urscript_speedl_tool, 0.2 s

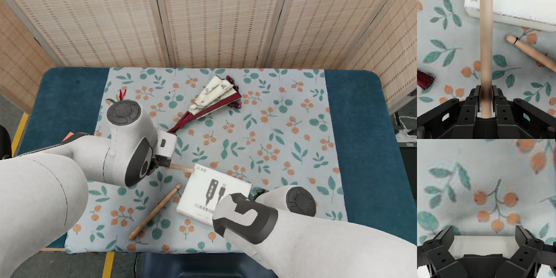R 126 839 98, -17 98 5, -33 -1 -94, 85. L -180 773 255, -1 100 0, -19 0 -98, 16. Camera 864, -1 92 40, 100 1 0

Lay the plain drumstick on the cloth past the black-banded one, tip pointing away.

speedl(in_tool([0.000, 0.000, 0.000, 0.00, 0.00, 0.00]), a=5) # right
rq_move(0) # right
speedl(in_tool([-0.039, 0.043, 0.012, 0.00, 0.00, 0.71]), a=5) # left
rq_move(255) # left
